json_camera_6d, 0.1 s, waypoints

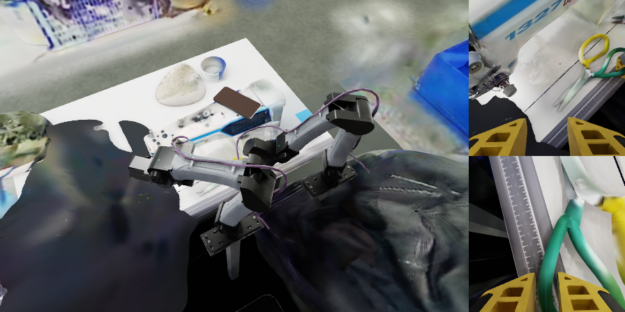R 42 96 1208, -52 57 64, -24 -81 53, 13. L -155 43 1031, 14 -8 99, 97 19 -12, 28. Camera 1100, 0 -52 -85
{"right": {"position": [0.042, 0.096, 1.208], "rotation": [-0.822, -0.117, -0.558, -0.244, -0.812, 0.530], "gripper": 0.013}, "left": {"position": [-0.155, 0.043, 1.031], "rotation": [0.181, -0.977, -0.110, 0.973, 0.194, -0.124], "gripper": 0.028}}

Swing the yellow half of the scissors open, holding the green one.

{"right": {"position": [0.036, 0.101, 1.204], "rotation": [-0.752, -0.086, -0.653, -0.339, -0.800, 0.495], "gripper": 0.000}, "left": {"position": [-0.155, 0.043, 1.031], "rotation": [0.174, -0.979, -0.106, 0.975, 0.186, -0.124], "gripper": 0.028}}
